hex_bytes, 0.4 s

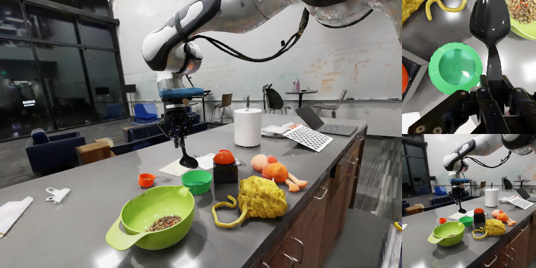R -87 190 603, 9 97 -22, -90 -2 -43, 21. Camera 382, -2 26 97, 100 6 0

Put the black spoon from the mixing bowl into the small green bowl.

6086AA96882180F743FFF
